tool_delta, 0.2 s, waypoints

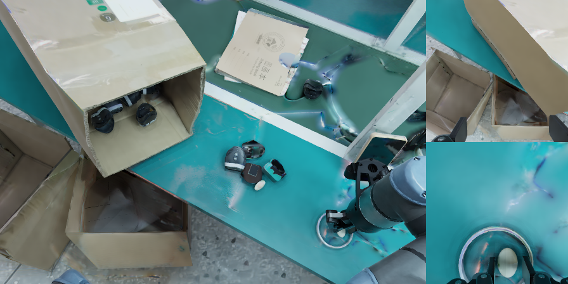R 320 735 173, 0 100 1, 100 0 -8, 32. L -393 336 247, -5 88 47, 100 2 6, 88. Camera 756, 2 88 47, 100 -3 0

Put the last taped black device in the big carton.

R500500486500500500538
